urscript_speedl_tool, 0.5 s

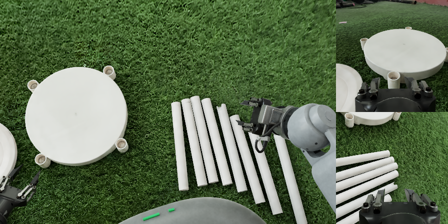R 198 1055 344, -35 85 39, 24 -32 92, 44. L -403 1173 207, 25 53 81, 95 1 -30, 54. Camera 1248, 0 95 31, 100 0 0

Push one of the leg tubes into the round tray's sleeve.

speedl(in_tool([0.032, -0.053, 0.034, 0.22, -0.24, -0.60]), a=5) # right
rq_move(142) # right
speedl(in_tool([0.001, 0.001, 0.000, 0.00, 0.00, 0.00]), a=5) # left
rq_move(112) # left
